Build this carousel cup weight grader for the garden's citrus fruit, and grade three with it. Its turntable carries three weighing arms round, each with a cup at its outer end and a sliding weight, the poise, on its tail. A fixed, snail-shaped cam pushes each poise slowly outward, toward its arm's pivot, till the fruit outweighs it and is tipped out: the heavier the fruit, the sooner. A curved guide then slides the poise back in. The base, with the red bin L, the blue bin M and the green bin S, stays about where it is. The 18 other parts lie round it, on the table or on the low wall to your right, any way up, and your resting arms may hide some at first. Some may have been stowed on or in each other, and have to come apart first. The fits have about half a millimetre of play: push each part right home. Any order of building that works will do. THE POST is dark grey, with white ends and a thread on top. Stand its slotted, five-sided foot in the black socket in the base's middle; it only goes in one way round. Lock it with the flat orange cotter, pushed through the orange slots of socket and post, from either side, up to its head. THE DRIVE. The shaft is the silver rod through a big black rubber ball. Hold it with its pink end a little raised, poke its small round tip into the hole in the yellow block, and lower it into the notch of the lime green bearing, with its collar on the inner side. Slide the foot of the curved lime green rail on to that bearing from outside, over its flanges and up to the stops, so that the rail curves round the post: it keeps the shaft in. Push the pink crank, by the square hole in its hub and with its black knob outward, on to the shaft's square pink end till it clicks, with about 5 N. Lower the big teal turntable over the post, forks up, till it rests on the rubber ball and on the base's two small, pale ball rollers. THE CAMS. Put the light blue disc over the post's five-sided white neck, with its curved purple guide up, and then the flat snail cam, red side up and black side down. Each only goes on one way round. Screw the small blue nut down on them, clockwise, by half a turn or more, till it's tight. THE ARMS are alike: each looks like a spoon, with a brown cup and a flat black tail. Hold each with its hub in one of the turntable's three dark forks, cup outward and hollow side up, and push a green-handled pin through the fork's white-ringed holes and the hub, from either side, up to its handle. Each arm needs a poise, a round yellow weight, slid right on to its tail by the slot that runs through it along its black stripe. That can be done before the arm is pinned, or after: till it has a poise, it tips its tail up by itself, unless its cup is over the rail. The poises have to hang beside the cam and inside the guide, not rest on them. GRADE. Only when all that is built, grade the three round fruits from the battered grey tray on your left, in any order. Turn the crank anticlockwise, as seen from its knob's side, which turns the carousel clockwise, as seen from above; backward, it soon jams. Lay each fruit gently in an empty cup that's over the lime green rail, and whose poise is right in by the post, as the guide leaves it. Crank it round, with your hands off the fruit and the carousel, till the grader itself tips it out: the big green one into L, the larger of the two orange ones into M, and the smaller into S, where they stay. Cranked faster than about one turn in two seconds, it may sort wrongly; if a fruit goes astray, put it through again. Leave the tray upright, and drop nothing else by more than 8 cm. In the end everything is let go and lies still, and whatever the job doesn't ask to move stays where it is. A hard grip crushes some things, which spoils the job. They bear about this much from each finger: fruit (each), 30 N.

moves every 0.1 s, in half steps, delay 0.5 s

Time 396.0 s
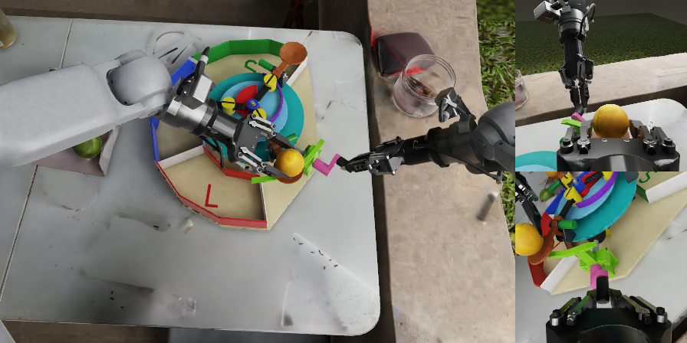C569 R542708332426567507551550570018e618610253 L516689325583550475471500404050e391613290

L498510500
L498508498
L500508498
L500506498
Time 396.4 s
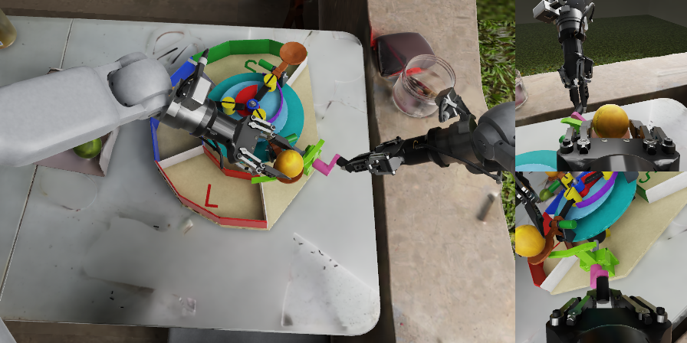C569 R542708332426567507551550570018e618610253 L516690325583549474470500405050e391614290

L500504498
hold
hold
L500502500500500500514
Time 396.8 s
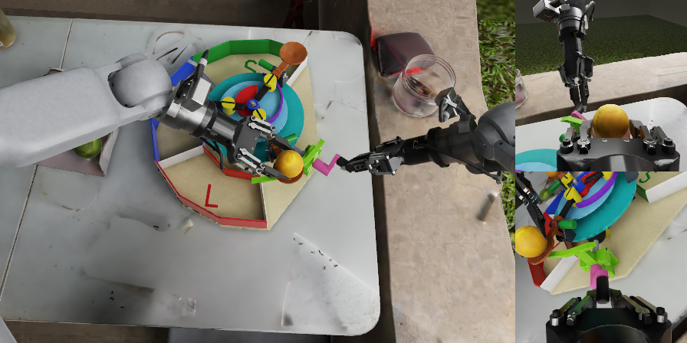C569 R542708332426567507551550570018e618610253 L516691325583549474470500405050e391615290

L500502500500500500513
L500500500500500500510
hold
hold
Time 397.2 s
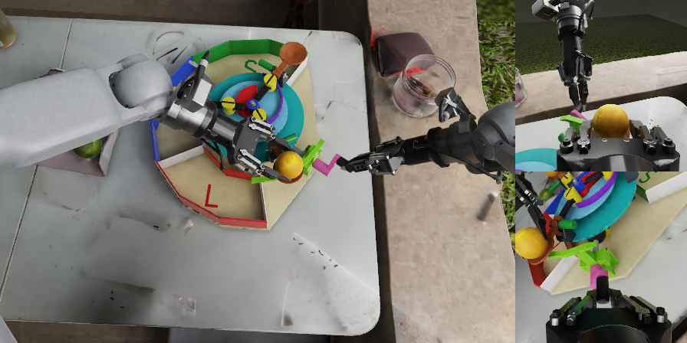C569 R542708332426567507551550570018e618610253 L516691325583549474470500405050e392615290

hold
hold
hold
hold
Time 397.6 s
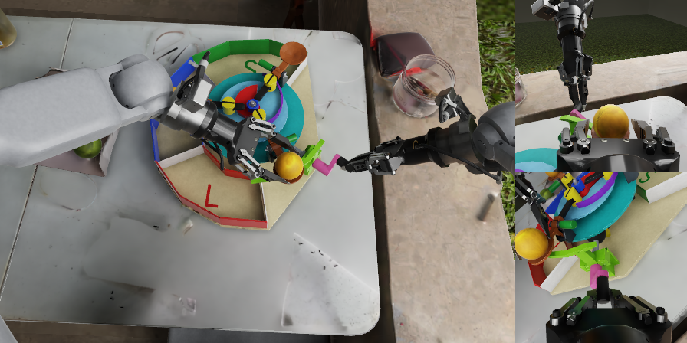C569 R542708332426567507551550570018e618610253 L516691325583549474470500405062e391615290

L480488507
L461476512
L451468522
L453468520
L471480513
L490492507
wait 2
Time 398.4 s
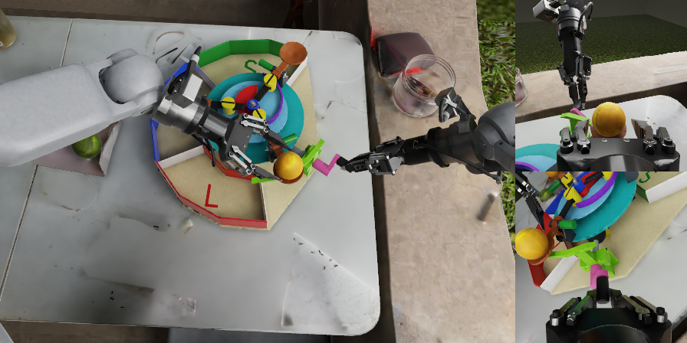C569 R542708332426567507551550570018e618610253 L511689325583549473469500405062e389614289

L439522519503492516500e479484477
L297562558509476553500e440456427
L186574574510460573500e414446385
L297532546508472540500e444468421
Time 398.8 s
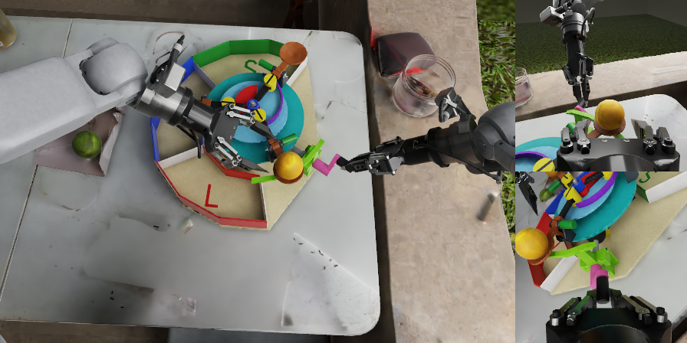C569 R542708332426567507551550570018e618610253 L507685328583549474470500405062e385612285

L381512516503482522500e467484448
L440508501501492514500e485492475
L472500503500494504500
hold
hold
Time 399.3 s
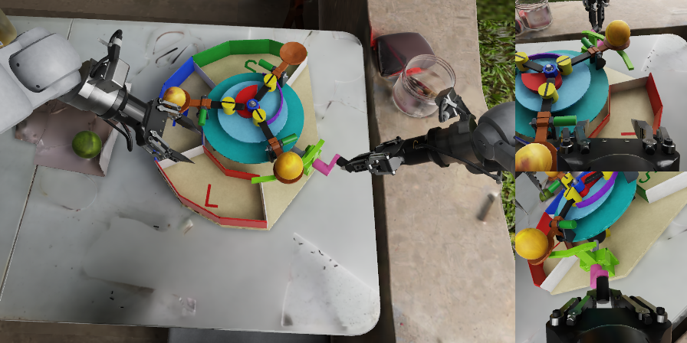C569 R542708332426567507551550570018e618610253 L470697337565575488485498401062e377606274

hold
L443520521501490512500e496498494
L305558558500468542500e491492482
L188574574499450562500e485490471
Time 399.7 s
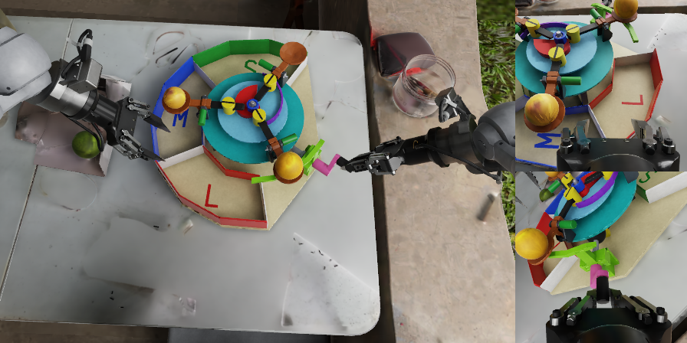C569 R542708332426567507551550570018e618610253 L455698339558581494494498400063e373604267

L292538544500466538500e489494479
L369514517501478522500e493496486
L436504507499490512500e498496494
L466502504500494504500
hold
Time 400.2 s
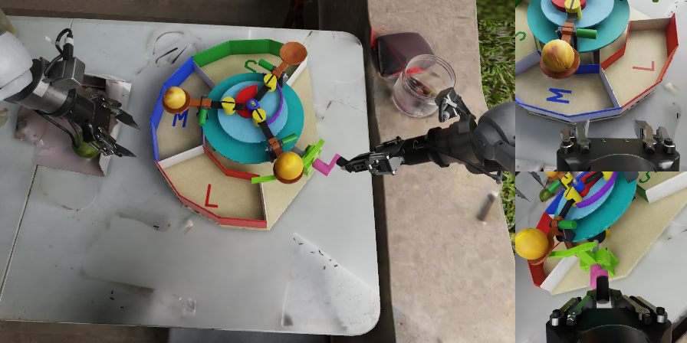C569 R542708332426567507551550570018e618610253 L429706346541591501508498400063e372603266

hold
hold
R493492490
R485484479
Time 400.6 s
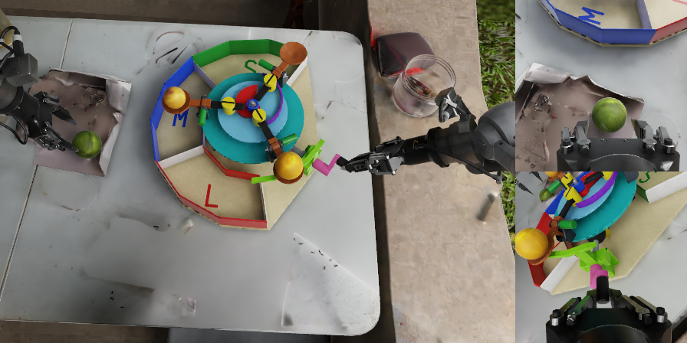C569 R542708332426567507551550570018e618610253 L404710350526596506522500403063e371602263

R479486473
R479492473
R485496479
R485502479e498488496
R483508477e496486498
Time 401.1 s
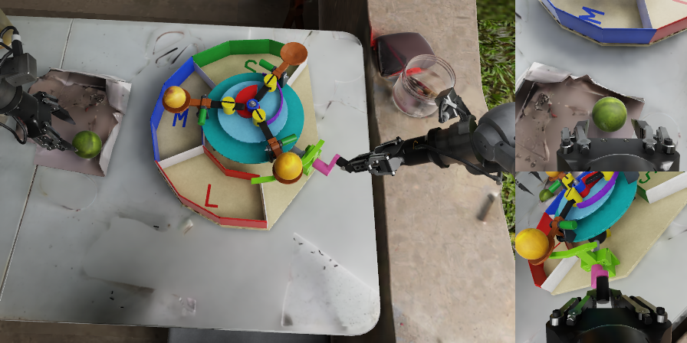C569 R541707331426567508552550570018e618610252 L404710350526596506523500403063e370602263

R483508477
R483514479
R487520481
R489518485
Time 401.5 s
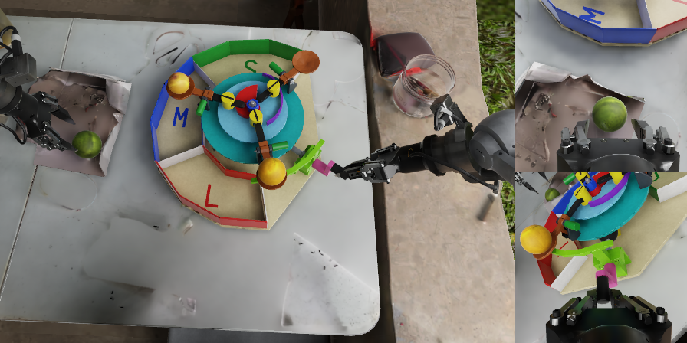C569 R538706328426567507552550570018e620609248 L404710350526596506523500403063e370602263

R493522490
R492526492
R494524494
R498522498
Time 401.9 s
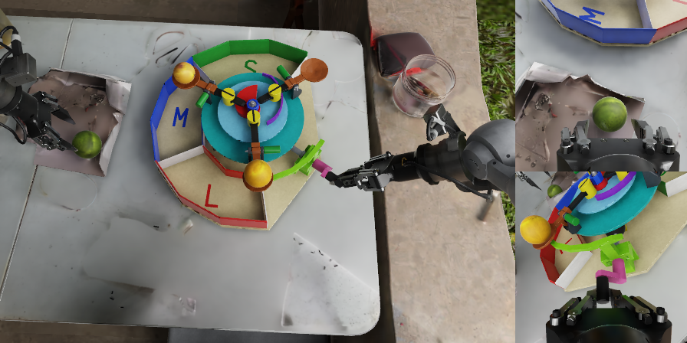C569 R535708323426567507551550570018e620608248 L404710350526596506523500403063e370602263

R502526502
R502524502
R506522508
R507524512
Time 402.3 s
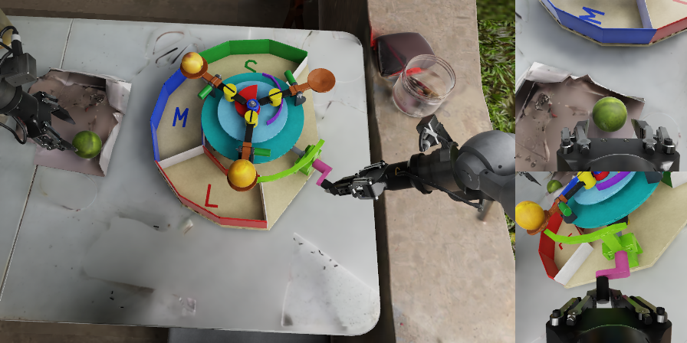C569 R534712321426566507551550570018e620609248 L404710350526596506523500403063e370602263

R507520510
R509516514
R513516519
R513514519
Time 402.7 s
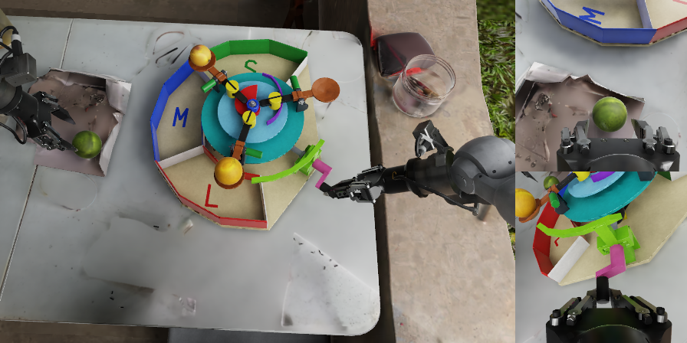C569 R534717321426566507551550570018e619611251 L404710350526596506523500403063e370602263

R513506519
R515504523
R515502521
R517496523
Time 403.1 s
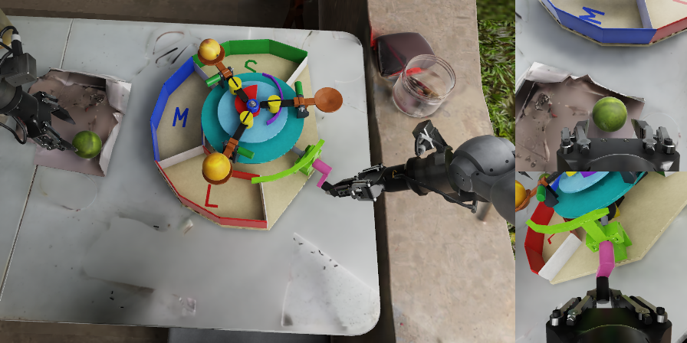C569 R536720324426566507551550570018e618612254 L404710350526596506523500403063e370602263

R515492521
R511492519
R511484519
R513478519
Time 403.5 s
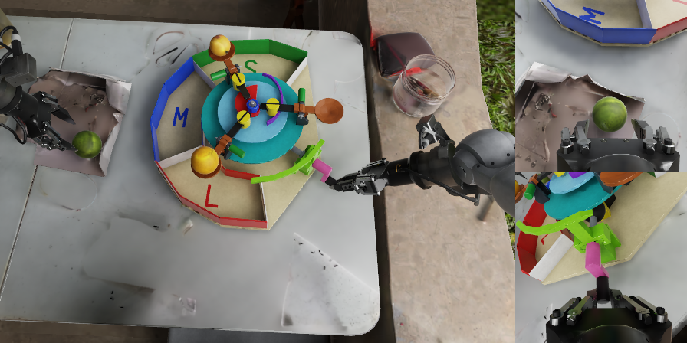C569 R538722328426566507551550570018e616613257 L404710350526596506523500403063e370602263

R511468517
R507464512
R502464504
R498466498
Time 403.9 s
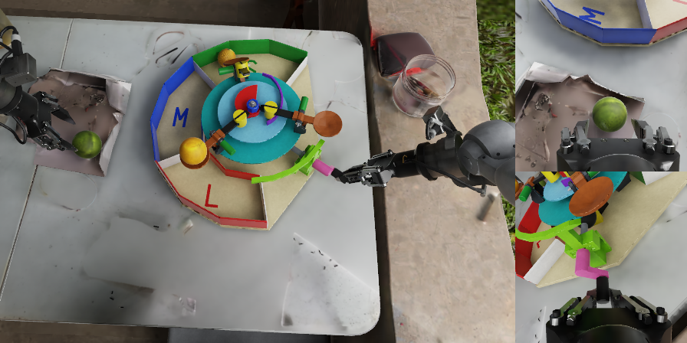C569 R541720331426567507551550570018e616612259 L404710350526596506523500403063e370602263

R493468490
R489470485
R487478483
R487486483
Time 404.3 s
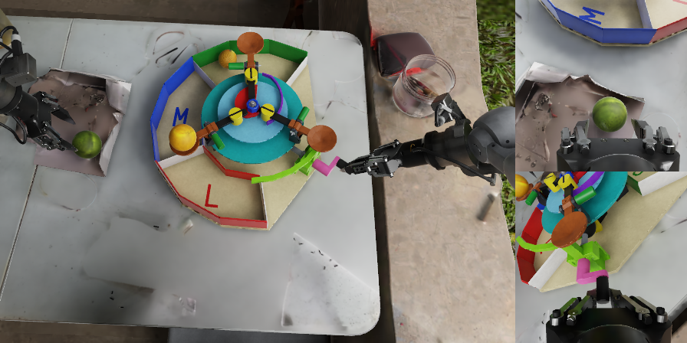C569 R543714334426567507551550570018e616610258 L404710350526596506523500403063e370602263

R489492485
R491492488
R491496488
R491498488
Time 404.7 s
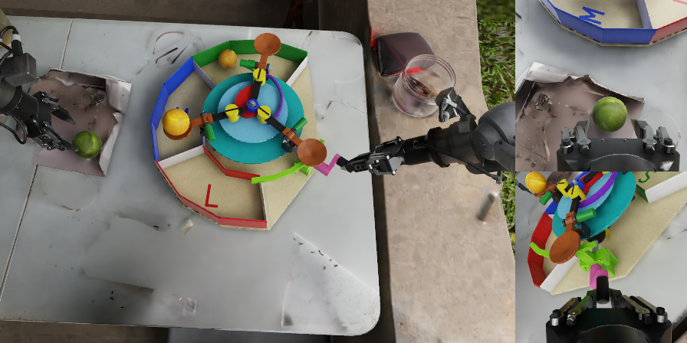C569 R542708332426567507551550570018e617608254 L404710350526596506523500403063e370602263

R491500488e496486498
R491500488e494486500
R493500488
R491500488
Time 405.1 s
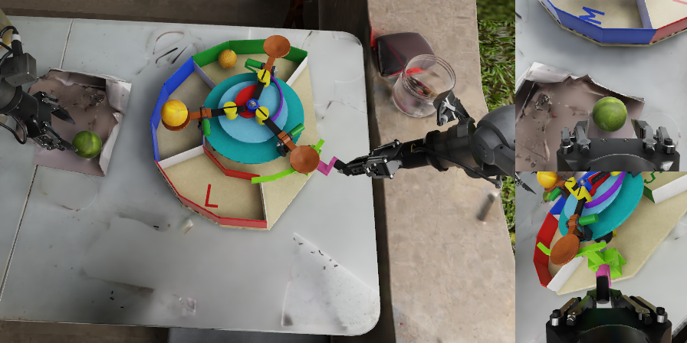C569 R540706330426567507551550570018e618607251 L404710350526596506523500403063e370602263

R492500492
R494502492
R494504492
R493504490
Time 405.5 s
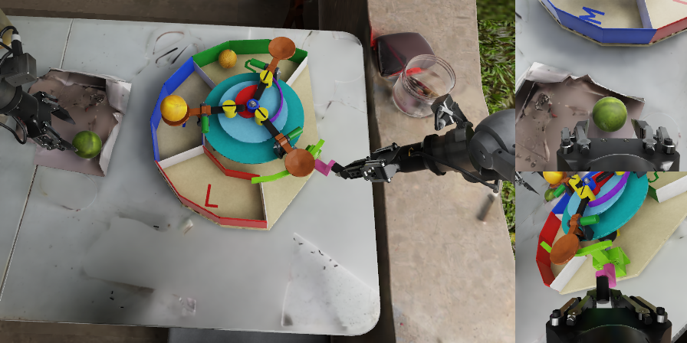C569 R538706328426567508551549570018e618606250 L404710350526596506523500403063e370602263

R493506490
R493506490
R492506492e496492502
R494506492e496490502
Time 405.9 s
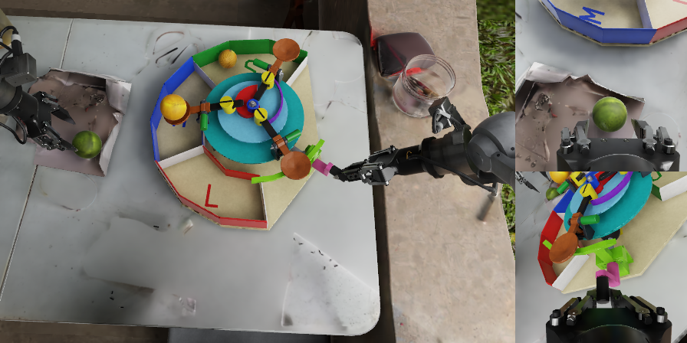C569 R537706326426567507551549570018e618606250 L404710350526596506523500403063e370602263

R494504492
R496502496
R498502496
hold
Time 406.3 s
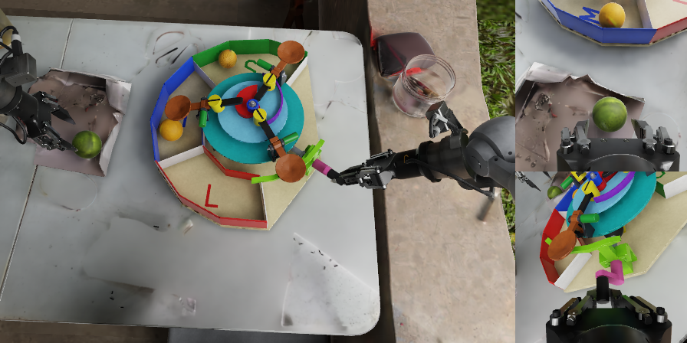C569 R536707325426566507551550570018e618606249 L404710350526596506523500403063e370602263

hold
hold
hold
hold
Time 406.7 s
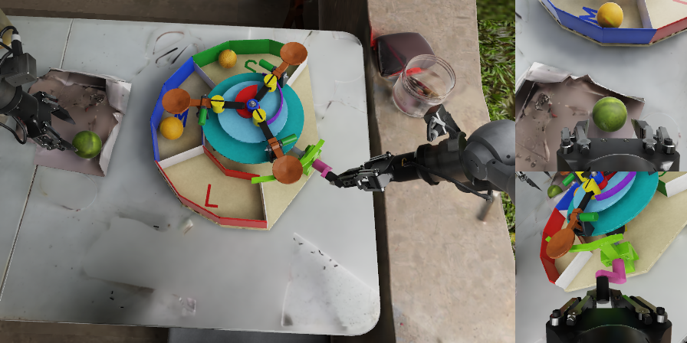C569 R536707324426567507551549570018e618605249 L404710350526596506523500403063e370602263

hold
hold
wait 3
L504516500500500500513
L506532500500500500513
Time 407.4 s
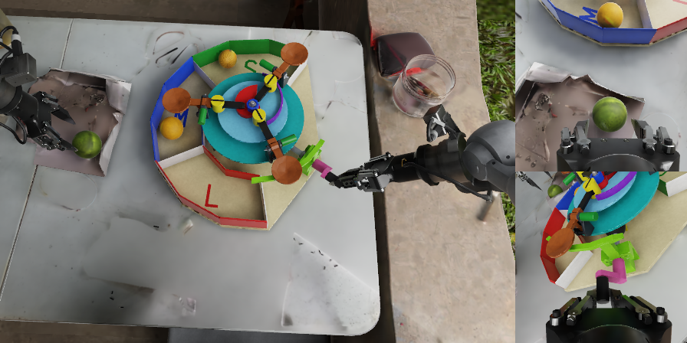C569 R535707324426567507551550570018e618605249 L404710350526596506523500403063e370602263

L510538497498500500509
L512534499
L512526501
L508516498
L506512500
L508512502
